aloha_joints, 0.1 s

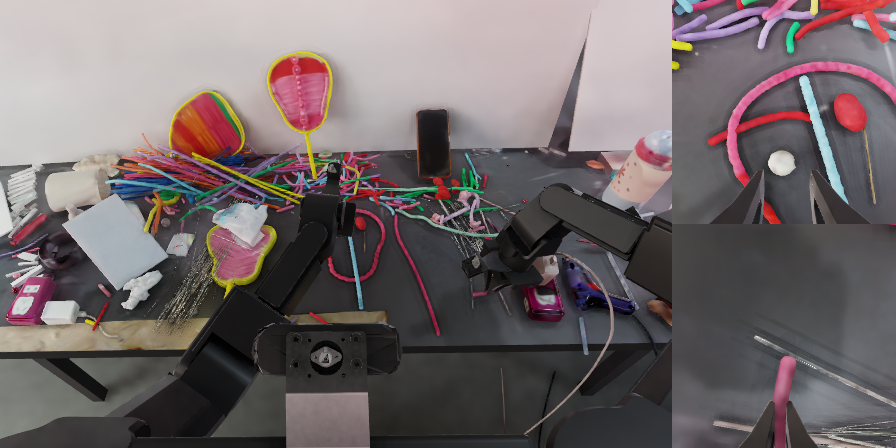R joints -70 52 87 -80 -28 72 24, 406 -298 36, -8 21 -97, 95 30 -1, 6. L joints 37 3 -34 76 10 25 -77, 563 6 62, 54 -9 -83, -18 -98 -1, 26. Camera -21 -14 745, 65 2 -76, -1 -100 -3
[0.649, 0.055, -0.601, 1.328, 0.167, 0.432, -1.346, 0.26, -1.222, 0.905, 1.517, -1.390, -0.493, 1.262, 0.415, 0.06]

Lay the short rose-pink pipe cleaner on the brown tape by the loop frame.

[0.649, 0.055, -0.601, 1.328, 0.167, 0.432, -1.346, 0.28, -1.254, 0.926, 1.530, -1.407, -0.496, 1.257, 0.415, 0.00]
